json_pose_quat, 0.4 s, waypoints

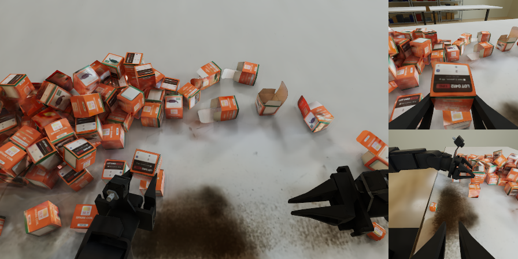R 462 -108 167, -1 96 -27, 100 1 0, 16. L 546 167 112, 93 -25 -26, -26 -96 -1, 47. Camera 361 88 579, 53 -5 -84, -4 -100 4
{"right": {"position": [0.462, -0.108, 0.167], "rotation": [0.427, -0.561, -0.567, -0.426], "gripper": 0.016}, "left": {"position": [0.546, 0.167, 0.112], "rotation": [0.078, 0.787, -0.107, 0.602], "gripper": 0.047}}

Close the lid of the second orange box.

{"right": {"rotation": [0.428, -0.560, -0.567, -0.426]}, "left": {"position": [0.544, 0.168, 0.107], "rotation": [0.078, 0.790, -0.106, 0.598], "gripper": 0.040}}
